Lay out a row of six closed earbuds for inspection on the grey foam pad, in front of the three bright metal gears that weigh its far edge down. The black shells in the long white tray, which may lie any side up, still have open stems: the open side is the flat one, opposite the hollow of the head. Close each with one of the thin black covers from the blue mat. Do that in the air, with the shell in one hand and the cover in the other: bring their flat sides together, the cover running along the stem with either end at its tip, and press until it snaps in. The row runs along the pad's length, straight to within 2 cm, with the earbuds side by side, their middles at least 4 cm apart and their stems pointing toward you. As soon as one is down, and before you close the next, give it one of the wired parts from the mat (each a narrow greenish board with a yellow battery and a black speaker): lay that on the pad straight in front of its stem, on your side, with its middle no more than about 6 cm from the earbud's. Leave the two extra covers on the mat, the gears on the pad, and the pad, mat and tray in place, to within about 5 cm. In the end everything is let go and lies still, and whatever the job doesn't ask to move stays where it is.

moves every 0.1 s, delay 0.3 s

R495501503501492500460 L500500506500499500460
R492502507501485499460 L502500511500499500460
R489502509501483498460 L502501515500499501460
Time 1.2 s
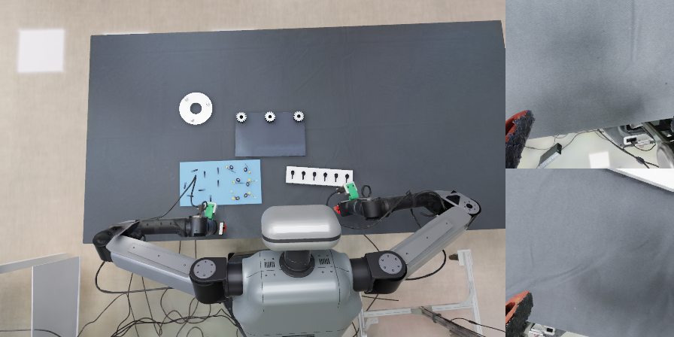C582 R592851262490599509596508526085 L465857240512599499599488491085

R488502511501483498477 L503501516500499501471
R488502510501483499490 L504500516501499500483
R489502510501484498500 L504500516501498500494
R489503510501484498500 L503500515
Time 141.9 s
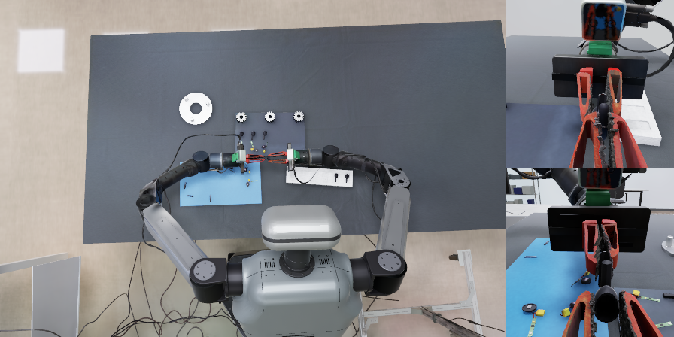C582 R517848307400501496496498600013 L514843306600500505505500400005

R495500500 L505500500
R495499500 L506500499
R496499499 L506499499
R497498498 L505499499
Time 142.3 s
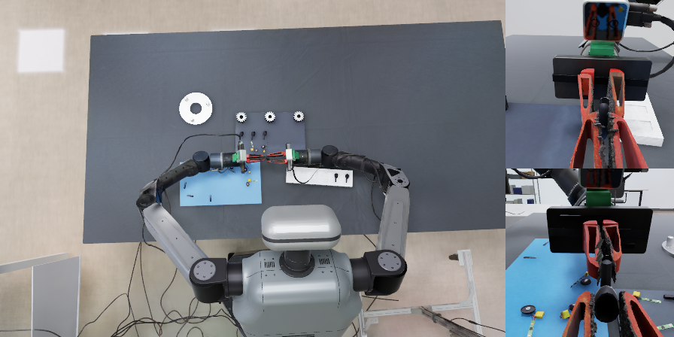C582 R516848307400501496496499600013 L514843306600501505505500400005

R498499499 L504499499
R498499499 L504499499
R498499499 L504499499
R498499499 L504499499
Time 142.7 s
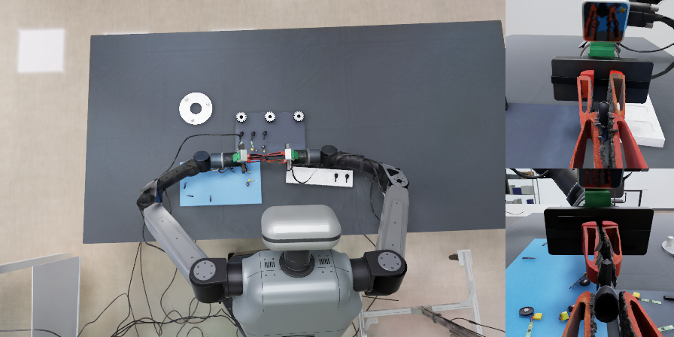C582 R515848307400501496496499600013 L515843306600501505505500400005

R498499499 L504499499
R498499499 L503499499
L503499499
L503499499
L503499499
L502499499
L502499499
L502499499
L502499499
L502500499
L502500499
L502500499
L502500499
hold
R500499499 L501500499500500500521
R501499499 L499499499500500500521
R502499499 L498500499500500500514
R508502503 L488504504
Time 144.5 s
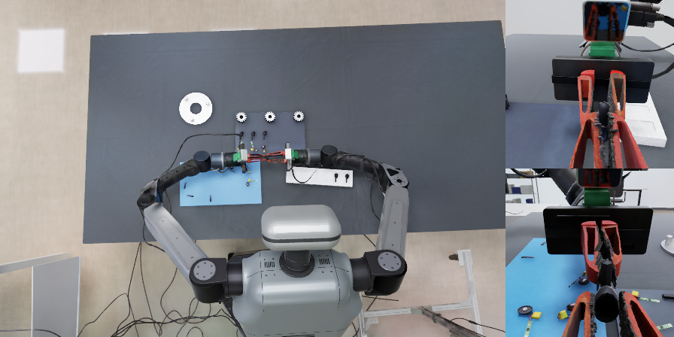C582 R515848307400501497497499600013 L515843306600501506506500400011

R509503504 L484506506500497503500
R510504505 L484506506500497503500
R510503505 L484506506500497503500
R508503504 L484506506500497502500
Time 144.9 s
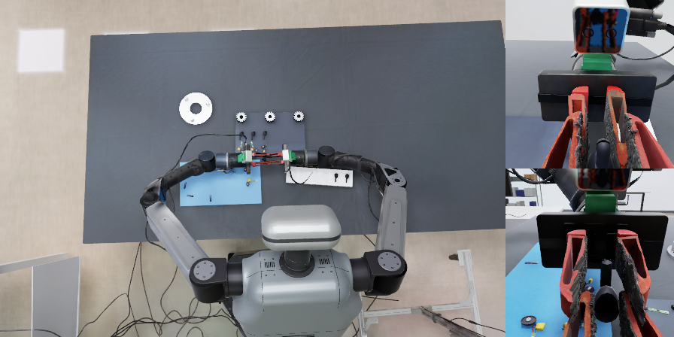C582 R513847306400500495495499600013 L520842304600498503503500400024

R506502503 L487505505500498502500
R503501502 L492503502
R501501501 L495502502
L497501502
hold
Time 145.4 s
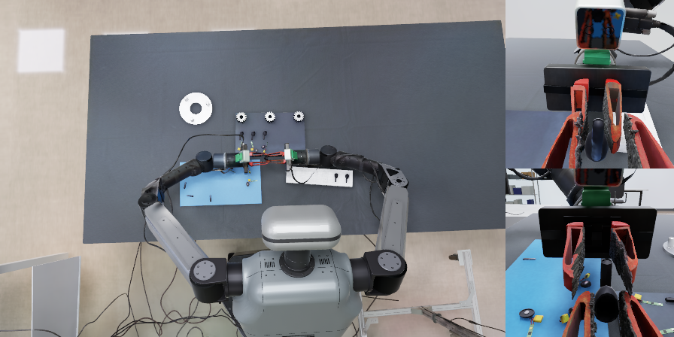C582 R515848307400500496496499600013 L517842305600500504504500400024

hold
hold
hold
R505500500 L495500500
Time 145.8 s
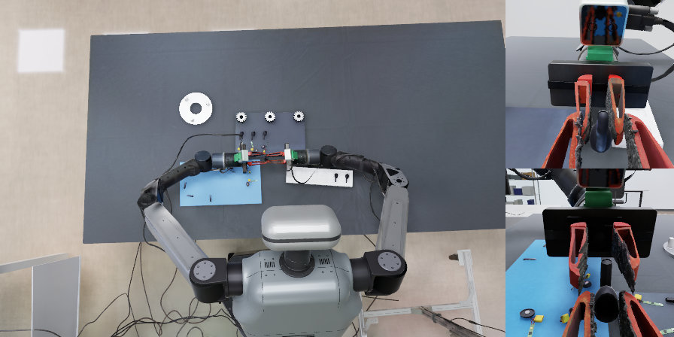C582 R515848307400500496496499600013 L516843305600500504504500400024

R510500500 L490500499
R512502505503500498490 L486502500
R510504509506500496490 L485503500
R506503510511499493490 L485505500503499507500
R505503513515500490490 L485507499505499514500
R504503514517499489490 L484504498507500516500
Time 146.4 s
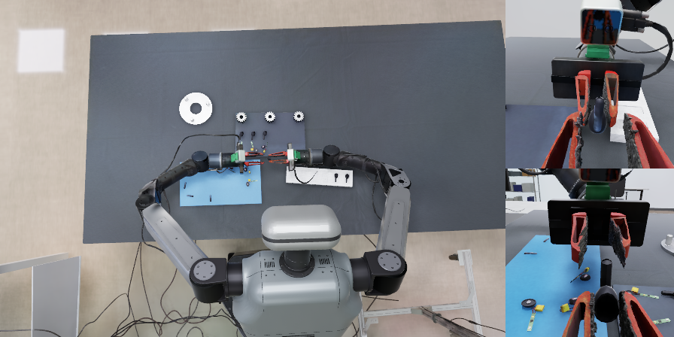C582 R518849307400503495495495600013 L512843305600500504504500400024

R503501512516498490490 L485502499508501516500
R502501512516497490490 L485503499507502516500
R502501512516496490490 L486502499507502516500
R502501512517496490490 L486503499508502516500
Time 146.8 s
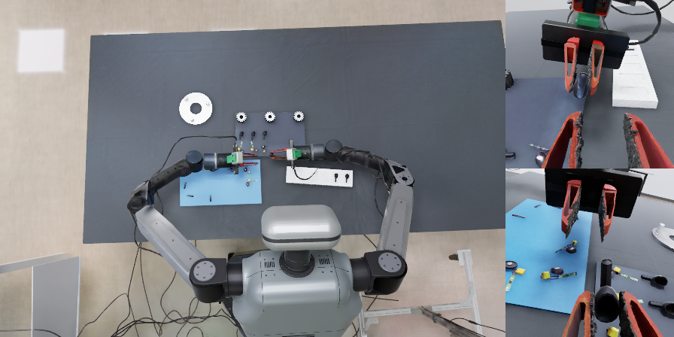C582 R520852312402519496491474596013 L506847304597522504503508400024

R501501512516495491490 L487503499508503516500
R500500510516494491490 L487503499507504516500
R500501511516494490490 L488502499507504516500
R499501511515493490490 L488502498507505516500
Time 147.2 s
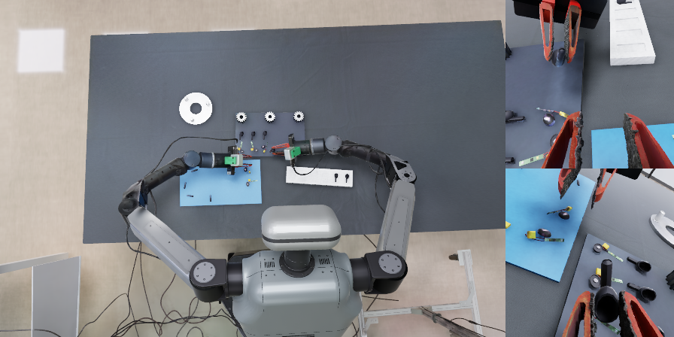C582 R522854317406534497480454587013 L500850304589545504497516401024

R498500510515492490490 L488502497507506515500
R498500511515492490490 L489503498506506515500
R499501511514492491490 L489503497506506516500
R499502512513491490490 L490503498505506516500
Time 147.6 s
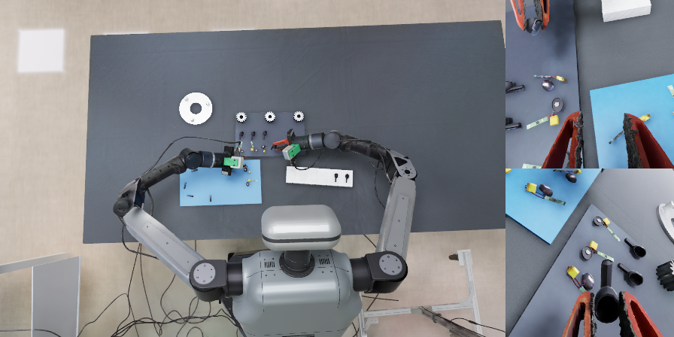C582 R523856322413549497464441572013 L494852303576565504486522403024

R499503512513490490490 L491503497505507515500
R498501512513490490490 L491503498505507515500
R499502511513490490490 L494503496503508515500
R497500507508494495490 L500500497502506509500
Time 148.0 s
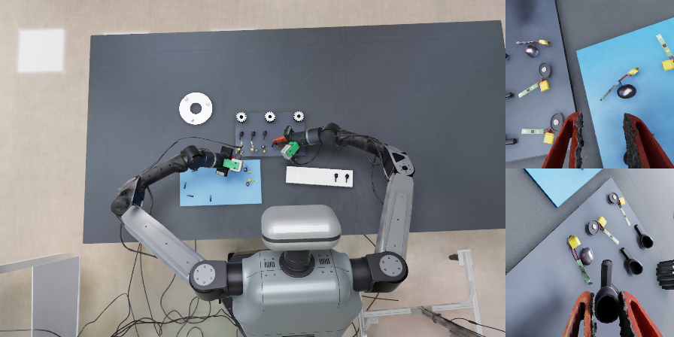C582 R524859327423564498445435552013 L486856303556583504473522406024

R497500507506494495490 L501500498502505508500
R500503507508491493490 L497503497502506511500
R498500508508493494490 L499502497502506509500
R497500507507494495490 L501502497501505507500
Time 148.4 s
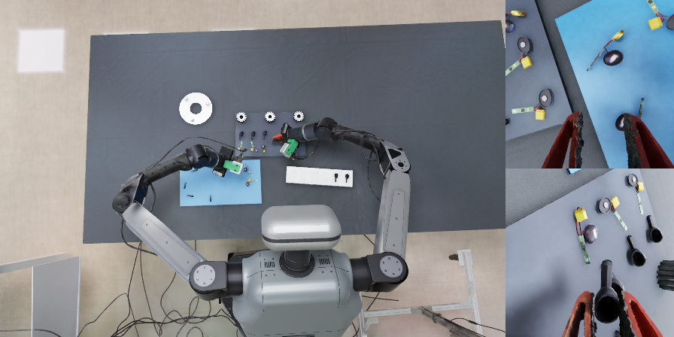C582 R525861329430572498433436537013 L482857302540591503463519409024

R498502506506493494490 L499503497501505508500
R499502506506493494490 L499503497501506509500
R497499504504496497490 L502501498501504505500
R497499503503497498490 L504500498500503503500
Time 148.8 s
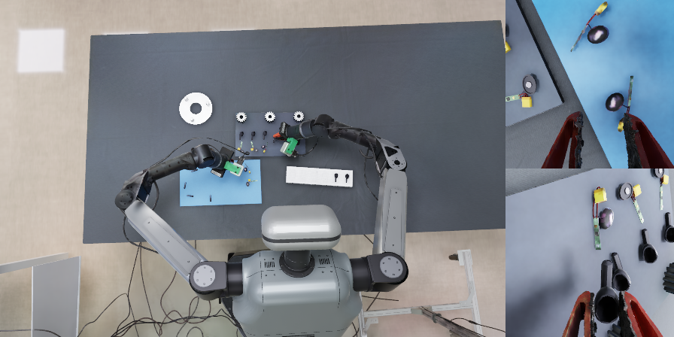C582 R526862332436577498425439526013 L480859302529596502457515411024

R499500504503496497490 L502501498500503503500
R499500504503496497490 L502501498501503504500
R497500504504496497490 L502502498500503504500
R498501503504495497490 L503502497500504503500
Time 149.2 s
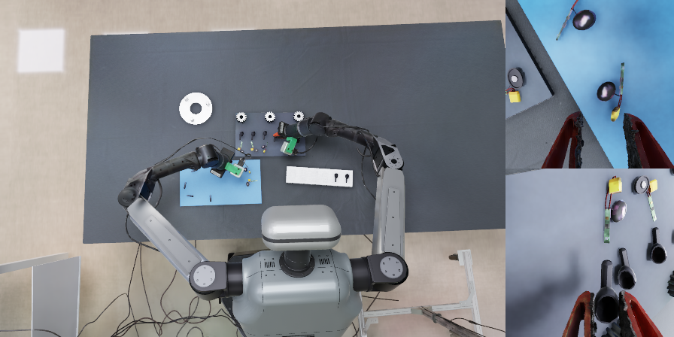C582 R526863333441580499421442517013 L478860301521598502452512413024

R498501503503495497490 L503502498500504503500
R498501504503496497490 L501503497500503504500
R498501504503496497490 L502503498500503504500
R498501502503496497490 L502503497500503504500
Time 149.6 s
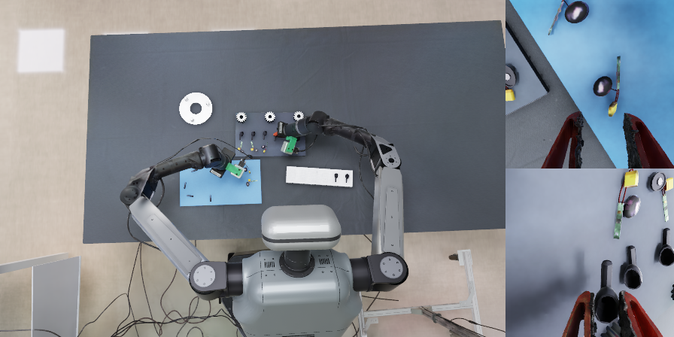C582 R526864334444583499418444511013 L477860301516599501450509414024

R497500502503496497490 L503503497500503504500
R497499502502497498490 L503503497499502502500
R497500502502497498490 L504504496499503501500
R499501502503496498490 L502504496499503503500
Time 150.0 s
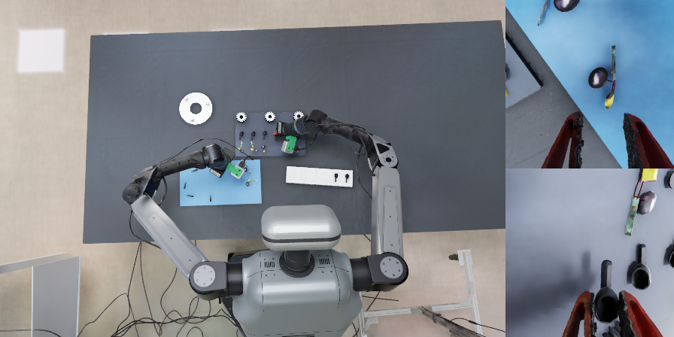C582 R526865335448585499415448504013 L476861301509600502447506416024

R498500502502497498490 L503504496499502502500
R498501502 L505504496499502502500
R498501502502498499490 L502505497499503503500
R498500501 L503505497499503502500
